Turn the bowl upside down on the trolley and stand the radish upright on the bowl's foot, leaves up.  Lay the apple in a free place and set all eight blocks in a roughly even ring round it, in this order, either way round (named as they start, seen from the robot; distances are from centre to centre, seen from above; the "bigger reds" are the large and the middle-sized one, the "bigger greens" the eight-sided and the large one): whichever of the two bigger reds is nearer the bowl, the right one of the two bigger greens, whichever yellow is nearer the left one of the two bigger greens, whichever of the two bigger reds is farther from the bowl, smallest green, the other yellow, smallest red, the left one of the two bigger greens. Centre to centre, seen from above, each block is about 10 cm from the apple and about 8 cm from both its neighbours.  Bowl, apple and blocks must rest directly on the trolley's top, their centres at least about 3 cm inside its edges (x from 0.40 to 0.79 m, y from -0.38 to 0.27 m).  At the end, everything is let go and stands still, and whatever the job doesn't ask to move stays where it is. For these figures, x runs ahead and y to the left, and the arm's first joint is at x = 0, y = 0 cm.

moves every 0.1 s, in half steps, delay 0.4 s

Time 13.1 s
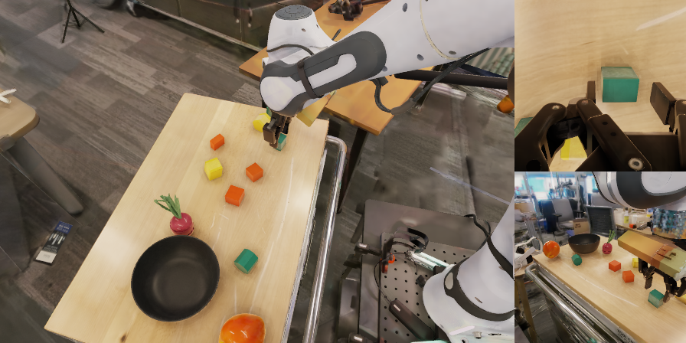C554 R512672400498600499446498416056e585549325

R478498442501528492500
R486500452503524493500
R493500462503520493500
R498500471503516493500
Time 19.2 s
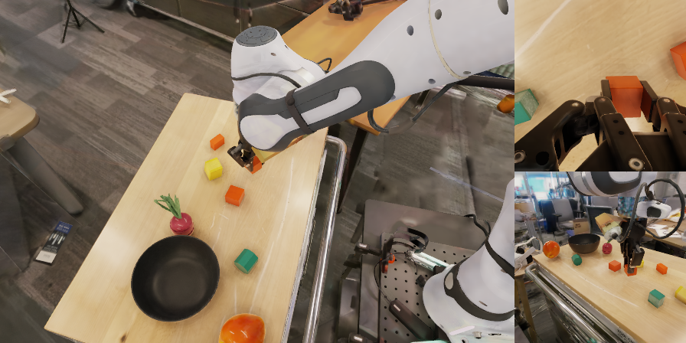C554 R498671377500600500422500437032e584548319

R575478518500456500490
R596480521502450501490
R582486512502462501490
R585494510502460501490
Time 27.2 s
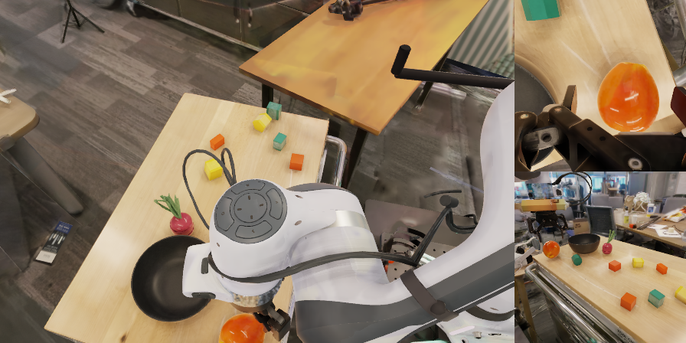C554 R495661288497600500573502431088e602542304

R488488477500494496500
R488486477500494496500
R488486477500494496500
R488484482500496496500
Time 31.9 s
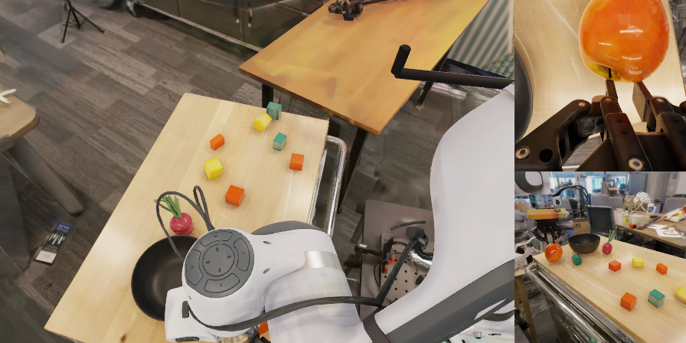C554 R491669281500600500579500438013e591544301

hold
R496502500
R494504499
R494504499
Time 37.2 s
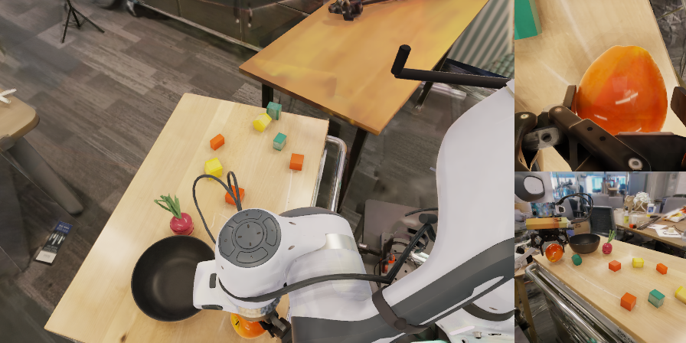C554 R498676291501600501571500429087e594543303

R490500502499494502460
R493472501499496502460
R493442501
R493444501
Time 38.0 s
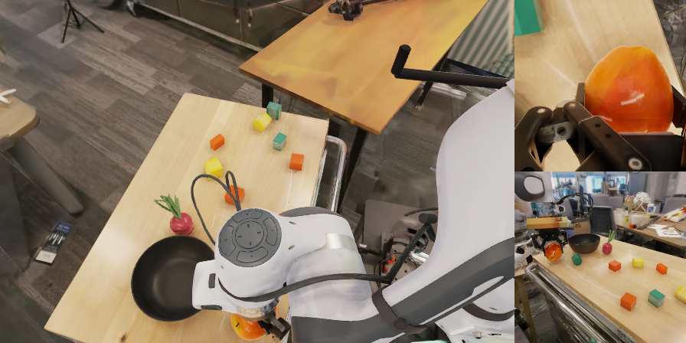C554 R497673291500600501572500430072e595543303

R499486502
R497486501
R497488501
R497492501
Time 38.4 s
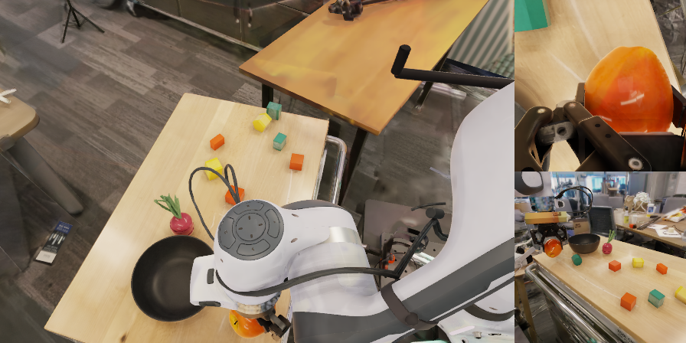C554 R497671291500600501572501430072e597543303

hold
hold
hold
hold
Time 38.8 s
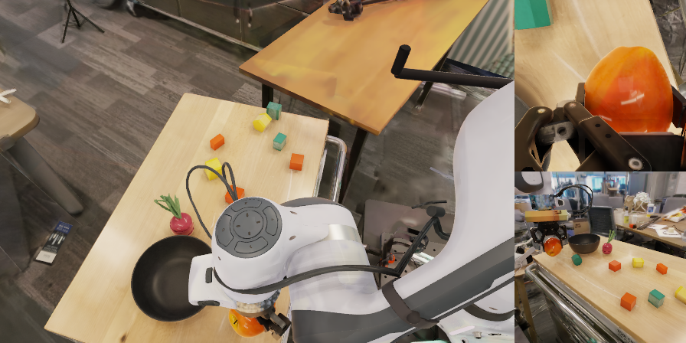C554 R497669291500600501573501431072e598543303

R501484527
R502466555
R504460580
R504462594
R506470595
R506484566
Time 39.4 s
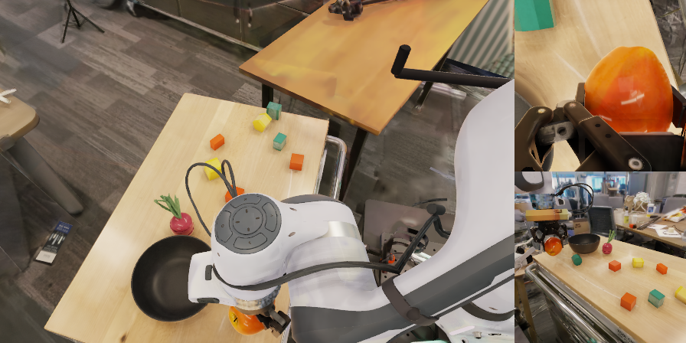C554 R497668294500600501573500431072e599542304

R505490563500500500490
R505494568
R503494582
R501494566
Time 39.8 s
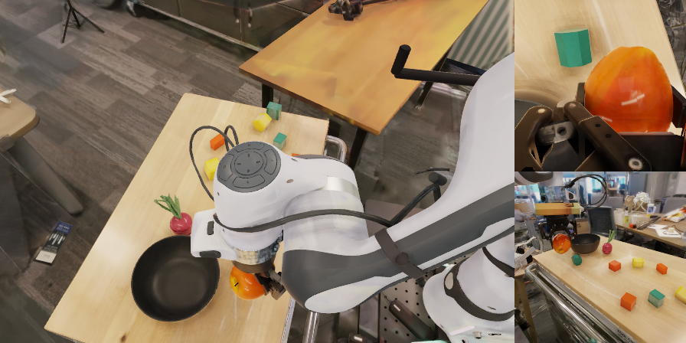C554 R497663306500600500572500431072e602542306

R501494571
R502496575502500501490
R501498586
R500500568
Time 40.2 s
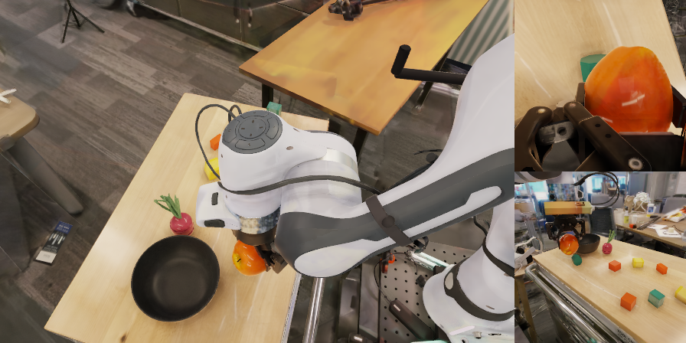C554 R498662319500600499572499430072e603542307

R499502572
R497506575
R496508588
R494510572
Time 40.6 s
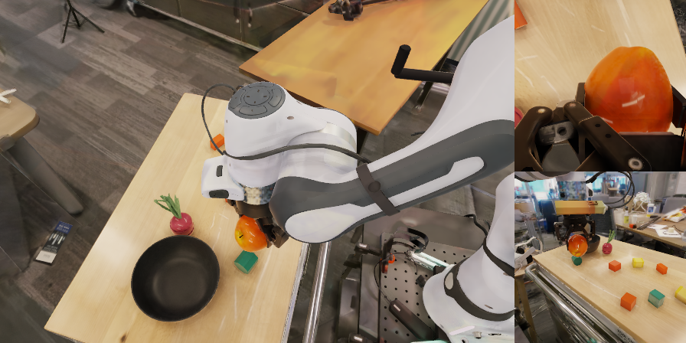C554 R499661329499600498572499430072e604542309

R493514576503500497490
R493516580
R492516591
R492516573
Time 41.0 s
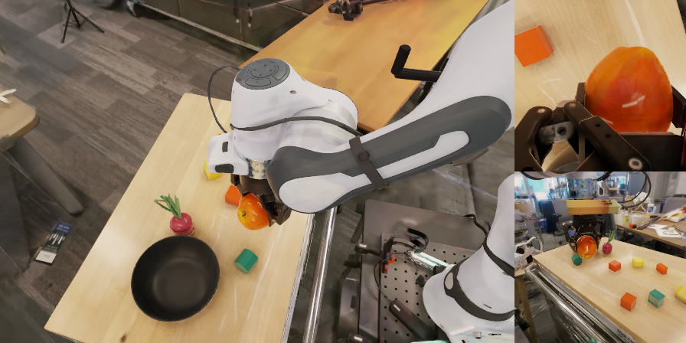C554 R500660340498600498571500430072e603542310

R490518577
R489520578503500497490
R491522590
R491520570
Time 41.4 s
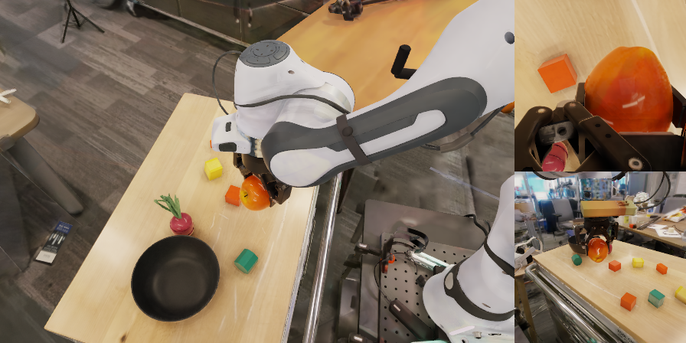C554 R501661351498600499571500430072e601543312

R488526571
R485532572
R484534576498502499490
R483532563
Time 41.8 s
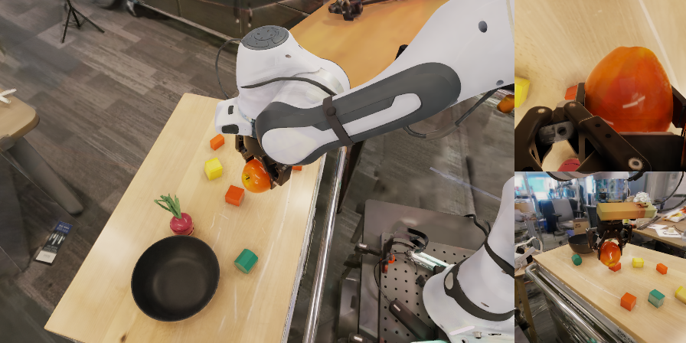C554 R502662365499600500571501430072e596544315

R482538551
R479542537
R479544528
R479540523
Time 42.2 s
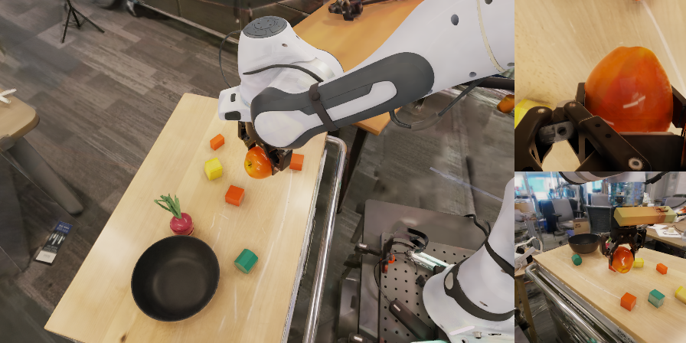C554 R502664374500600500571500430072e592545317

R478538519
R479534513
R479532508
R480532506
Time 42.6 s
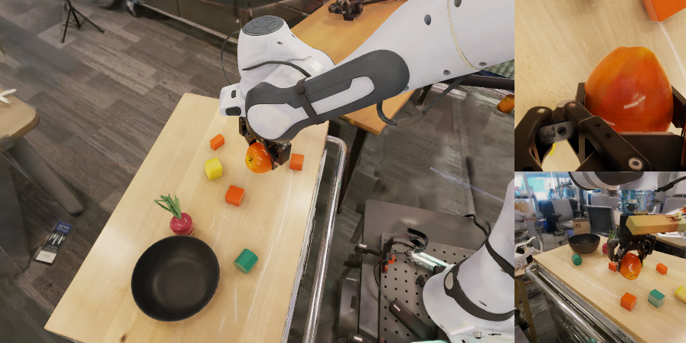C554 R503669379502600499571498430072e587547319

R481532504
R482532505
R483528503
R483522503
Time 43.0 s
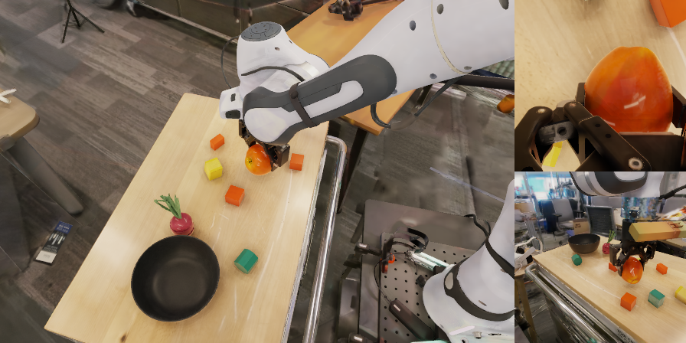C554 R502672380502600499571498430072e584548320

R483518503
R483514503
R483514503
R484514502
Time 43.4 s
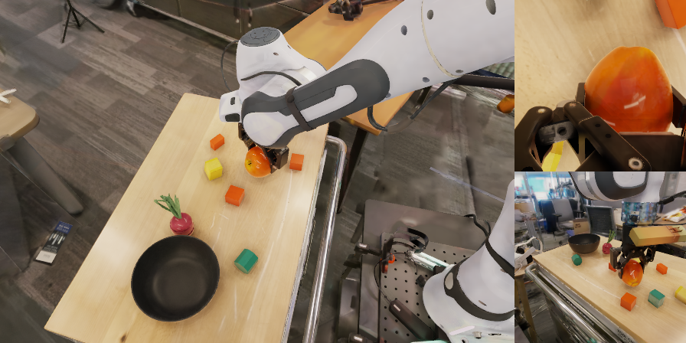C554 R502675381502600499571498430072e583549320

R487512501
R491510500
R494504499
R495500498
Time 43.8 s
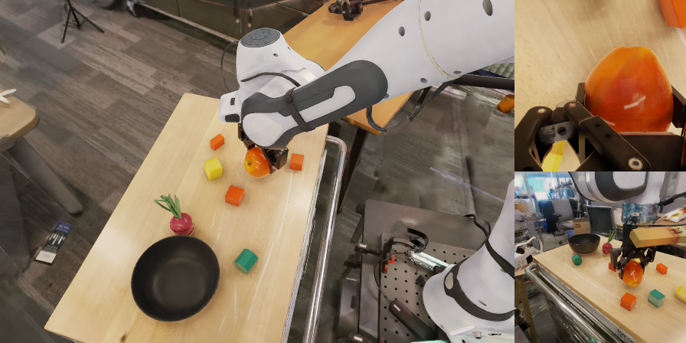C554 R502675381501600499571499429072e583549320

hold
hold
hold
hold
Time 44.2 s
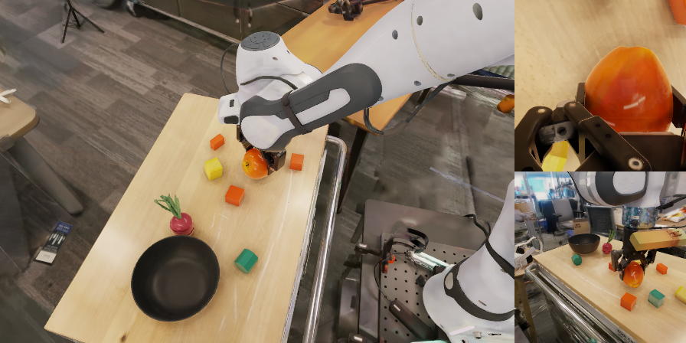C554 R500676381500600500571500429072e581549321

hold
R502498501500500500517
R502498501500500500517
R502472501500500500517
R500444500500500500510
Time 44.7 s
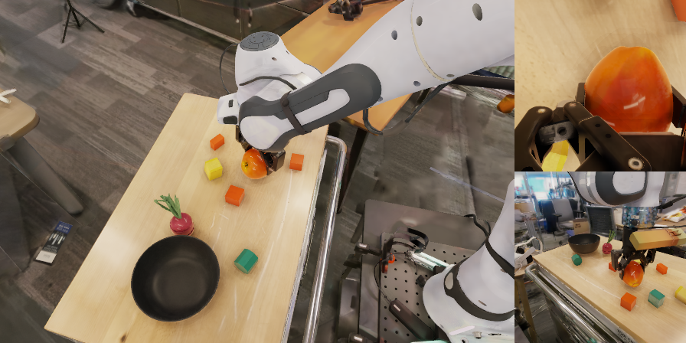C554 R500676381500600500571500429072e581549321

R505422509
R511408516499496497500
R520426544502492496493
R526450569502488496493
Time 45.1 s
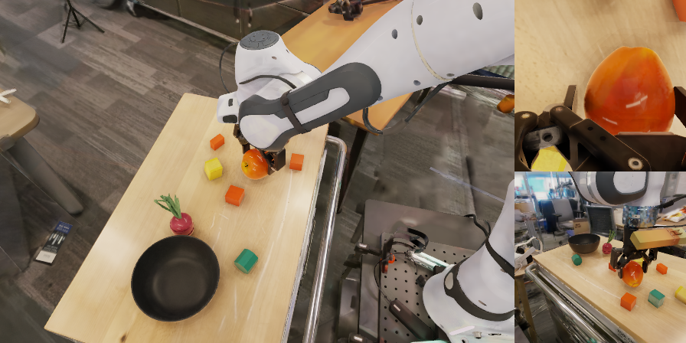C554 R499675381499600500571500429088e582549321

R530474586502486495495
R528494595501486492488
R521504599501486492488
R513512600501484494491
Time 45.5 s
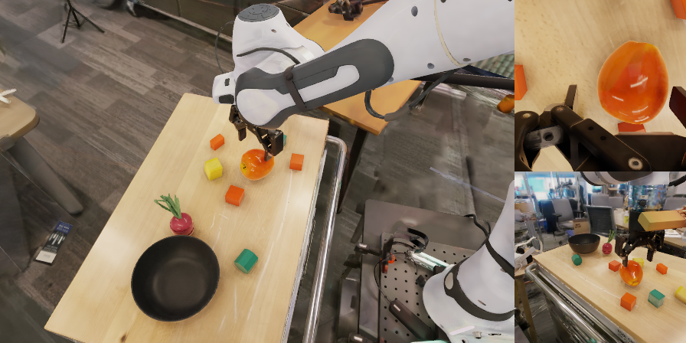C554 R498665385497600499572502430084e585548321

R507512569499488493500
R505514563498490495500
R503512556498490495500
R503510556498490495500
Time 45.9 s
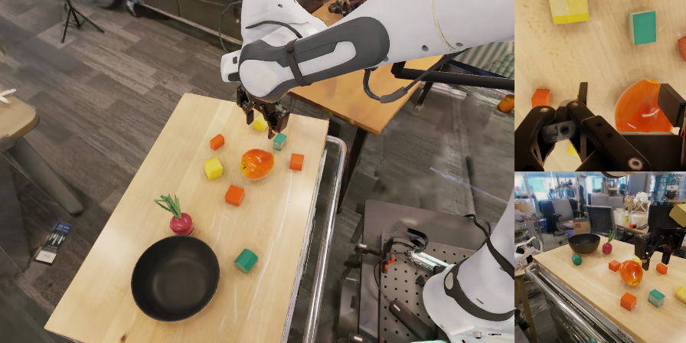C554 R501662399497600501576502435069e583549324

R505508553498492495500
R505506544497494497500
R504506535497494497500
R503506528497496497500
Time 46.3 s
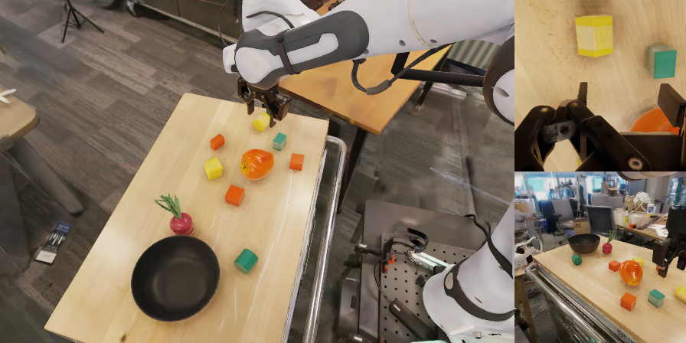C554 R502664409498600501580502440069e579553328

R504508521497496497500
R503508519
R503508517
R505506518497496497500
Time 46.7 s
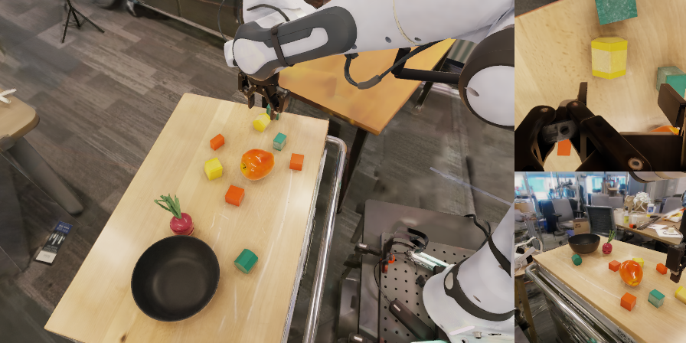C554 R502665416498600501581502442069e576555331

R505504513
R505502509
R503500503
hold
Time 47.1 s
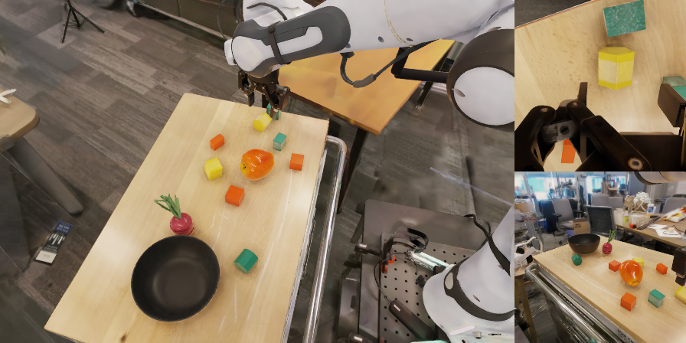C554 R502666419498600501582502443069e574557333

hold
hold
hold
hold
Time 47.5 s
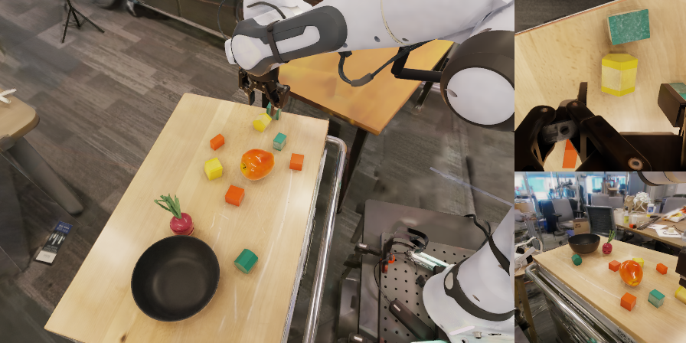C554 R502666420499600500583501444069e574558334

hold
hold
hold
hold
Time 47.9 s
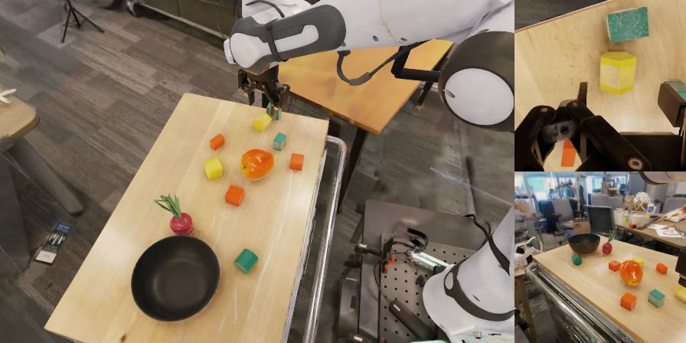C554 R502666420500600499583500444069e573558334

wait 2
R499520497
R499540497
R498556499
R497564501
R497558501
R497546501
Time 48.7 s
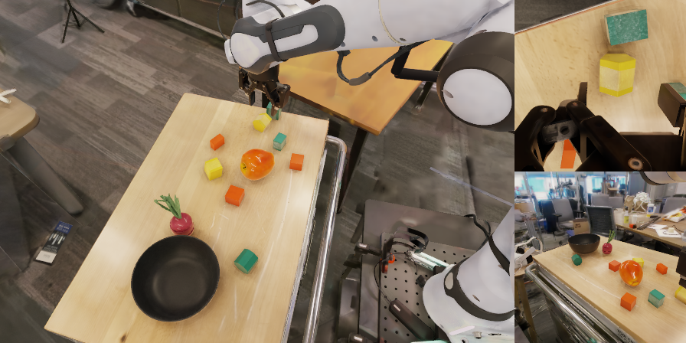C554 R503667420500600499583499444069e573558334

R498536499
R497528497
R497520497503500503479
R498514495503500503479
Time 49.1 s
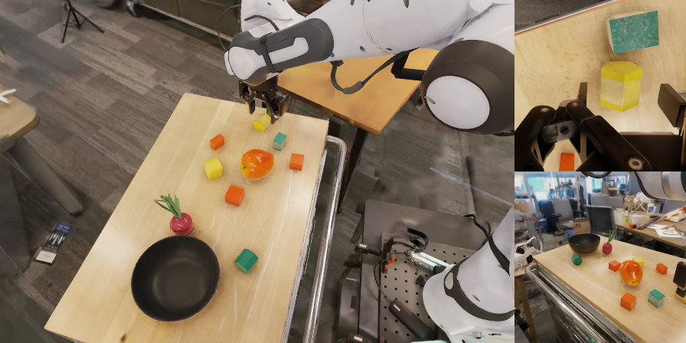C554 R503675420501600498583498444069e570561336

R498510495503500503465
R498508495503500503475
R498508495502500505467
R498510495502500505472
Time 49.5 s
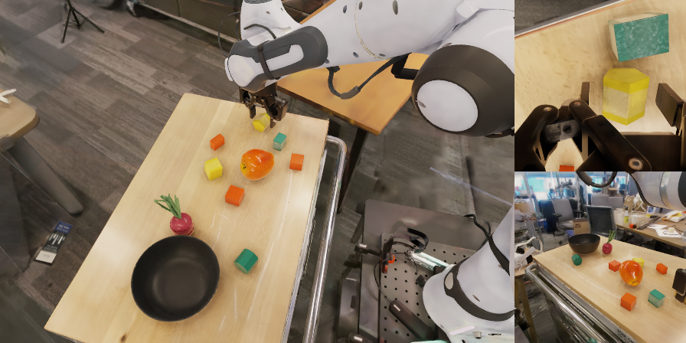C554 R503679421502600499583498444055e568563337

R498502495503500503460
R501496494503500503460
R501466492501500503460
R501438492
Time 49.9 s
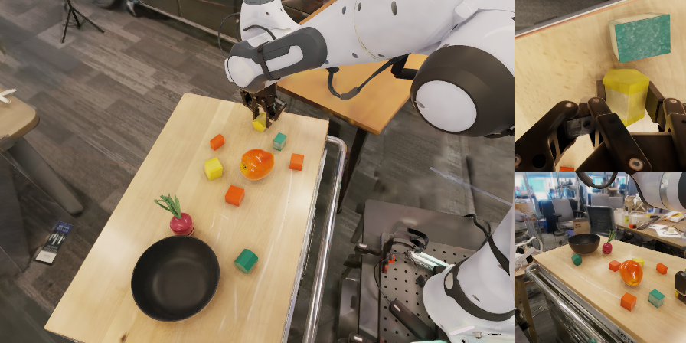C554 R503679421502600499583498444041e568563337

R501440492
R504450491
R509468491
R510482491
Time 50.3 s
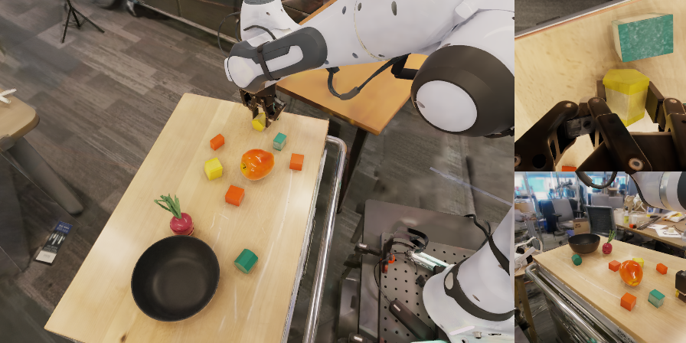C554 R502678421501600499583499444041e569562337

R512488492
R511490494
R509492495
R506494496
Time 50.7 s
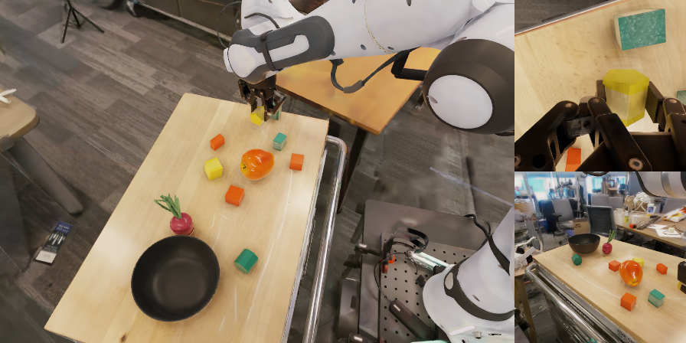C554 R501673421499600499583501444041e571560336

R506498496
R503500497
hold
hold
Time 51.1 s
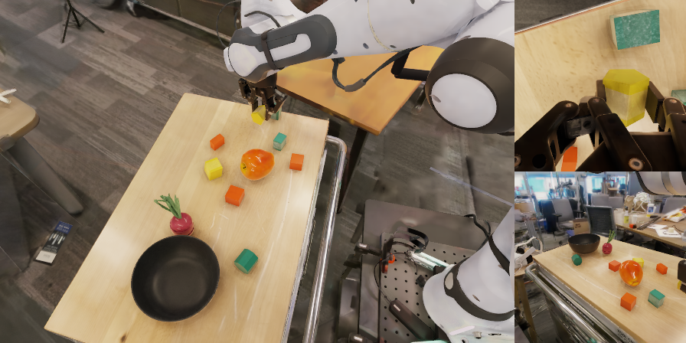C554 R502671421500600499584500445041e571560335

hold
hold
hold
R486490476502508501490
